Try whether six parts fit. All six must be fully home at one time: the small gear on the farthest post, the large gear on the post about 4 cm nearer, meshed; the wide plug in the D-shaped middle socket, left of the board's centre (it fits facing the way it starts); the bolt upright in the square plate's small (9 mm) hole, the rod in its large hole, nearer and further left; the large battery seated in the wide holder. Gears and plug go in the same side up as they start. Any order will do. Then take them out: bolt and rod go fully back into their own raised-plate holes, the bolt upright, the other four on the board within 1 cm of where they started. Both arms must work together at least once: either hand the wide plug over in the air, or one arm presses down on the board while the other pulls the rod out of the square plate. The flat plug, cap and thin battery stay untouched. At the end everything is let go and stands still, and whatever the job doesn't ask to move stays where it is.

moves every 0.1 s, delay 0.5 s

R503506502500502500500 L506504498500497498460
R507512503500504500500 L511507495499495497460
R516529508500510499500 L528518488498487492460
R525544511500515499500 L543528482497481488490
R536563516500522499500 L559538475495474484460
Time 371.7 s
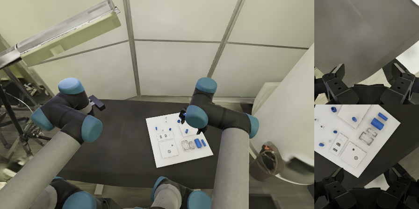C549 R545666355497600498575501434085 L421666352499600500574501433085

R543576519500527499500 L571546470494469481460
R549586521500530499500 L578550467493465479460
R551591522500532499500 L582553465493463478460
R549591520500535498500 L583554464493463477469
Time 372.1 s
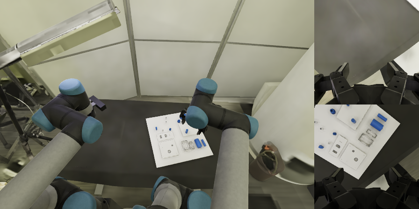C549 R547670356497600499572501430085 L425668351503600500579498438054

R547589519499538498500 L584554463493462477484
R540582515499531499500 L583554463493463477495
R534576512499523499500 L581553463493463477500
R526569509499514500500 L572548466493467479500
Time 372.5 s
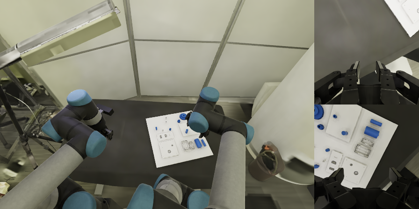C549 R558688362498600500555501416085 L443679345519598499590482461016

R520564507500508500500 L564543470494471481500
R513553504500504500500 L548533476495478485500
R508542501 L536525482496483489499
R504529499 L522517488497489493499
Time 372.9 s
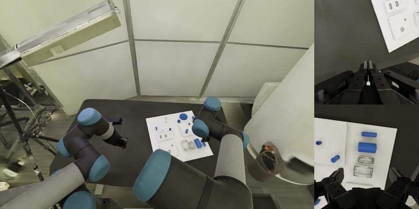C549 R569708367500600500529500404085 L463691338537593504593463491001

R502518498 L512511492498493496499
R500511498 L505507495499496498499
R500506498 L502505497
R499504498 L500504498
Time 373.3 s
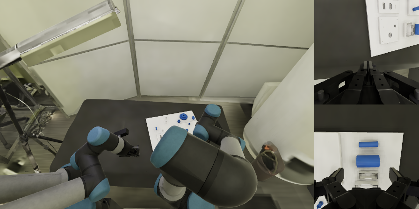C549 R573722369500600500523500403085 L479700332549586511585450514001

R499503498 L499503499
R499502498 L499503499
R499501498 L499502500
hold
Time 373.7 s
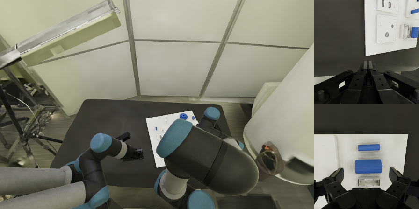C549 R574726370500600501523500403085 L482702330552584512582447519001

hold
hold
hold
hold
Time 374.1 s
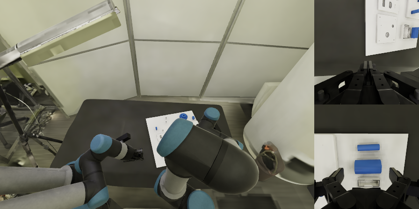C549 R574726369500600500523500403085 L482703330552585513582447520001

R501503500500499500491
R501508499500497500491
R501511499500497500491
R501513499
R500510499
R500507500
R500505500
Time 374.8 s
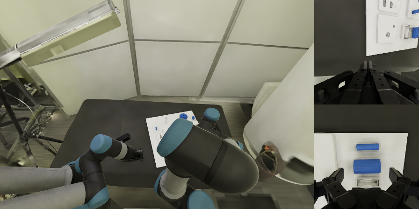C549 R574727369500600500523500403085 L482703330552585513582447519001

R500503500
R500502500
hold
hold
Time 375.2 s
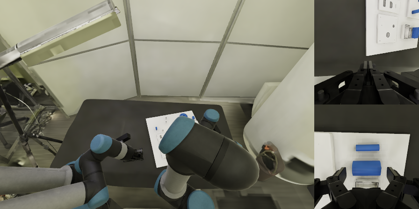C549 R574729369500600500525500403076 L482703330552585512582447519001

hold
hold
hold
hold
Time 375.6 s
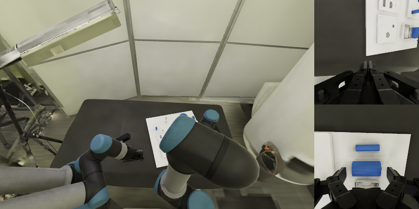C549 R574730369500600500525500403076 L482703330552585512582447519001

R500500500500500500460
R500500500500500500460
R500500500500500500460
hold
R500500500500500500460
R500498500500500500460
R500498500500500500460
R500498500500500500460
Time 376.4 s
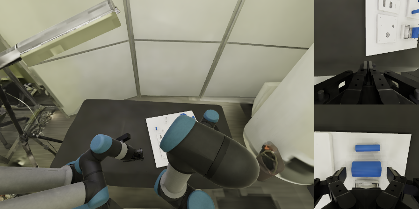C549 R574730369500600500525500403064 L482703330552585512582447520001

hold
hold
hold
hold
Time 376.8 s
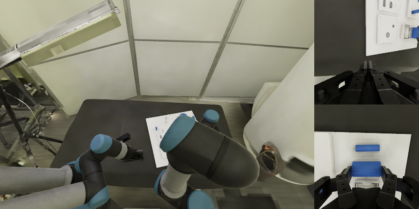C549 R574730368500600500525500403054 L482703330552585512582447520001

R500493501
R500488500
R490478499
R479470497499501500490
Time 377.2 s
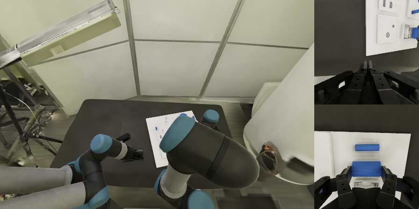C549 R574730368500600500525500403054 L482703330552585512582447520001

R461474494497502499490
R445480492495503499490
R441490491495503499490
R442498491495503499490
R455504493496502499490
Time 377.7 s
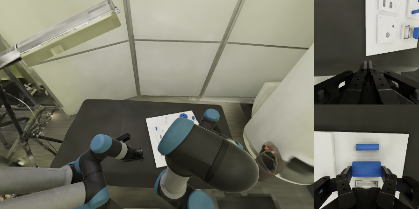C549 R573726368500600500525500403054 L482703330552585512582447520001

R466508494497501499490
R479507495
R487506496
R493505497
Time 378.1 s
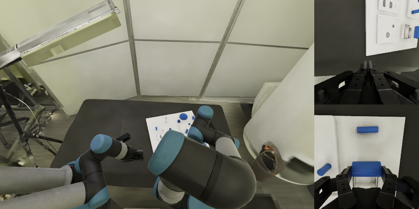C549 R561722366501600496523496403054 L482703330552585512582447520001

R496504498
R498503499
R498503499
R499503499
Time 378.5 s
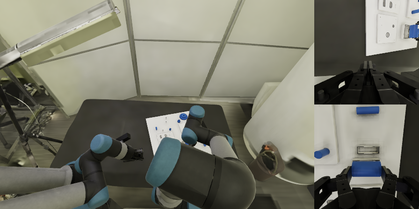C549 R553722365501600494522494403054 L482703330552585512582447520001

R499502499
hold
hold
hold
hold
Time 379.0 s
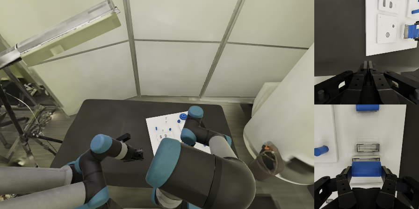C549 R552723365501600494522494403054 L482703330552585512582447520001

hold
R500501500
R500503501
R500504501
R500506501
R500506501
R500506501
R500506500502500500490
R500507500504500501490
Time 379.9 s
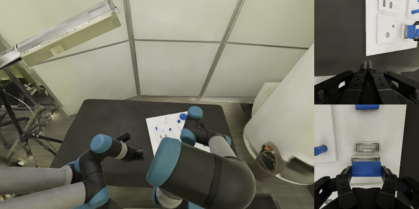C549 R552724365502600494522494403054 L482703330552585512582447520001

R500508499505500501490
R500508499506500501490
R501508499505500501490
R501507499504500501490
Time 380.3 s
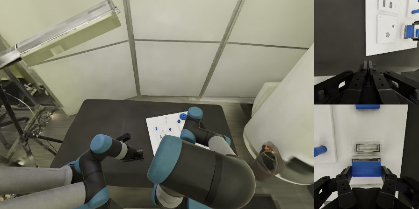C549 R552725365502600494522494403054 L482703330552585512582447520001

R501506500
R500506500
R500505500
R500505500
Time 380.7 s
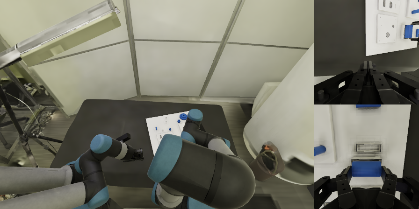C549 R552727365501600498522498403054 L482703330552585512582447520001

R500504500
R501503500
hold
hold
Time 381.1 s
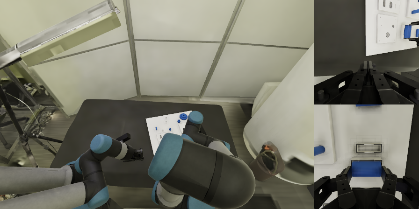C549 R552729365500600500522500403054 L482703330552585512582447520001

hold
hold
R500500500500500500522
R500500500500500500522
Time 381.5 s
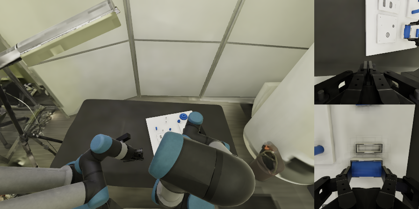C549 R552730364500600500522500403054 L482703330552585512582447520001

R500500500500500500522
R500500500500500500522
R500500500500500500519
hold
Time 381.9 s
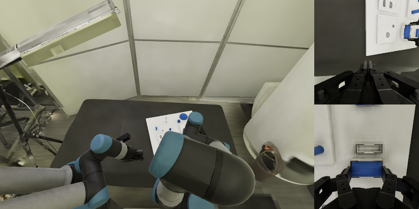C549 R552730365500600500522500403054 L482703330552585512582447520001

hold
hold
hold
hold
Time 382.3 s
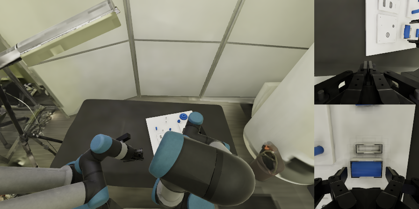C549 R552730365500600500522500402076 L482703330552585512582447520001

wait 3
R500492500
R500485500
R501471508500498500462
R503459515500497500462
R504462520500479500462
R504469522500462500490
R505479527500446500475
R505487530500436500489
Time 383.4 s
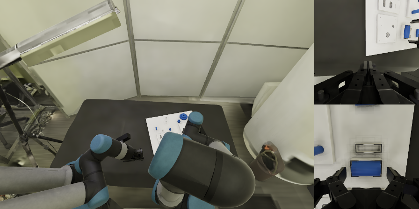C549 R552728364500600500522500403076 L482703330552585512582447520001

R506492535500430500500
R506495538500428500500
R506498538500427500500
R506499537500427500500
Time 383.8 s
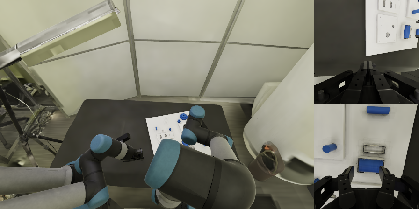C549 R553720369500600499541500409038 L482703330552585512582447520001

R505500532500428500500
R505501528500430500500
R505506528500446500500
R505512529500461500500
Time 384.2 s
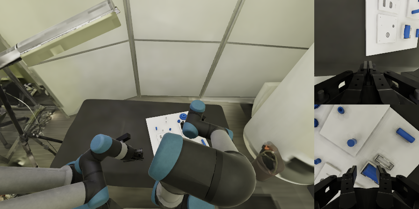C549 R554718377500600499584500446038 L482703330552585512582447520001

R504522523501476500500
R503531517501487500500
R501531510501493500500
R500529506500497500500
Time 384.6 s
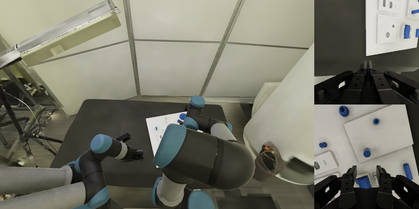C549 R556719384500600499600500501038 L482703330552585512582447520001

R499521502
R499513501
R499507500
R499504500
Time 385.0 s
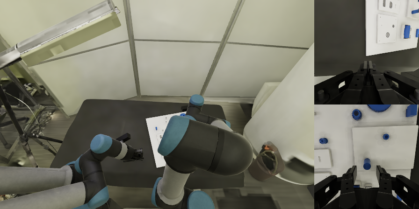C549 R557724390500600500598500521038 L482703330552585512582447520001

R499502500
hold
hold
hold
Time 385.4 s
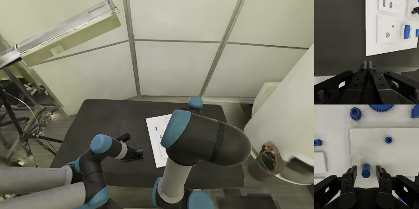C549 R557729390500600500598500522038 L482703330552585512582447520001

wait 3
R500500500500500500462
R500500500500500500462
R500500500500500500462
hold
R500500500500500500475
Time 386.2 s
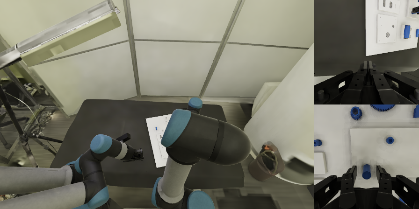C549 R556729390500600499598500522038 L482703330552585512582447520001

R500500500500500500485
R500500500500500500485
R500500500500500500485
hold
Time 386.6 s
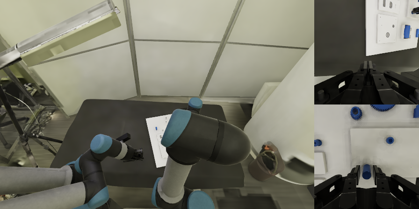C549 R556729390500600499598500522015 L482703330552585512582447520001

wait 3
R500497500
R500494501
R500491501
R500488501
R500486501
R500484501
R492483494499500500490
R484482486498500500490
R467485469492500499490
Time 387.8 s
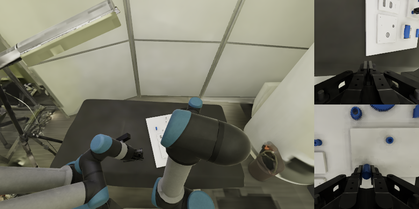C549 R556728390500600499598500522015 L482703330552585512582447520001

R453489454486500499490
R441493441482500499490
R433495432479500499490
R433497432479499498490
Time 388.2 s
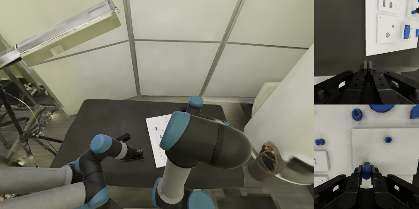C549 R555725389500600499598501522015 L482703330552585512582447520001

R435497434480499498490
R444501443483499498490
R452504451485500499490
R466508464490500499490
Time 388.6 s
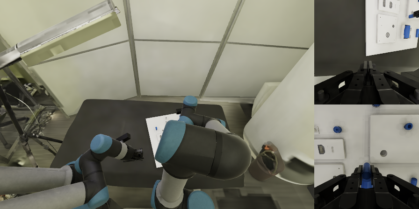C549 R544723378500599487598503522015 L482703330552585512582447520001

R477511475494500499490
R486509485497500500490
R492507492
R496504496
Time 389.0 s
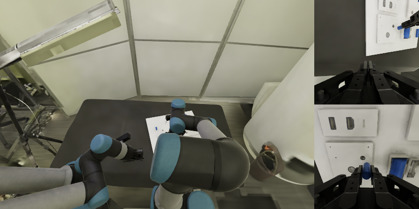C549 R529723363502596471597505522015 L482703330552585512582447520001

R498502498
hold
hold
hold
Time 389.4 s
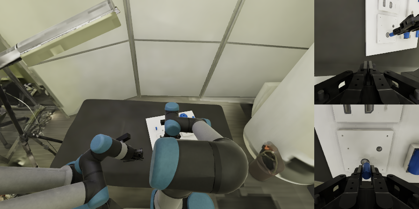C549 R524725357503594466597505522015 L482703330552585512582447520001

hold
R500502501499500500490
R500503501498500500490
R500504501
R500504501
R500503501
R500503502
R500502503
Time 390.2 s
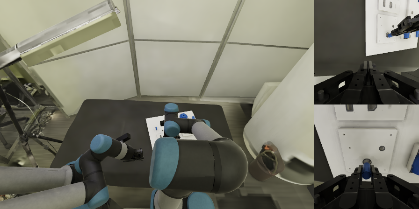C549 R523726356502594466597506522015 L482703330552585512582447520001

R500501504
R500501505
R500500505
R500500505
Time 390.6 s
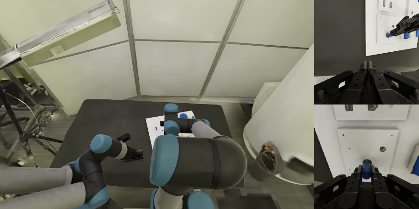C549 R523727356502593464597506522015 L482703330552585512582447520001

R500501504
R500501502504500500490
R500501500508500500490
R500501498513500500490
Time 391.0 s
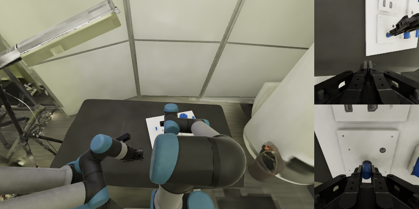C549 R523728357502593464597506522015 L482703330552585512582447520001

R500500496517500501490
R500500496519500501490
R500501495520500501490
R500501495520500501490
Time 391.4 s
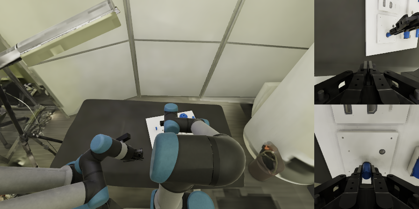C549 R523728357502594465597505522015 L482703330552585512582447520001

R500501495519500501490
R500502495516500501490
R500502496514500501490
R500502497509500501490
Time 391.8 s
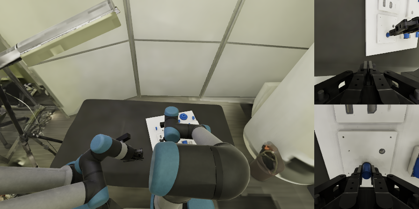C549 R523728356502598479597503522015 L482703330552585512582447520001

R500501498506500501490
R500501499503500501490
hold
hold
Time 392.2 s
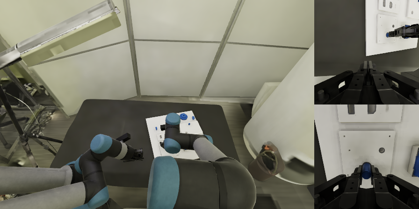C549 R523729355501600493597500523015 L482703330552585512582447520001

hold
hold
hold
R500499500500500500523
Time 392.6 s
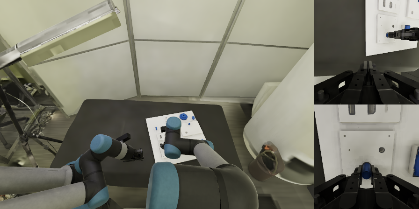C549 R524729355501600498597500523015 L482703330552585512582447520001

R500499500500500500523
R500500499500500500523
R500500499500500500523
R500500500500500500517
R500499500
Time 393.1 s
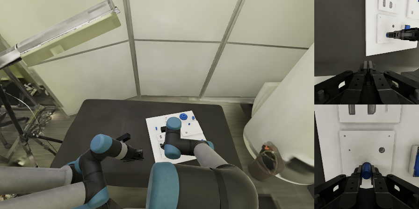C549 R523729355500600498597500523015 L482703330552585512582447520001

hold
hold
hold
hold
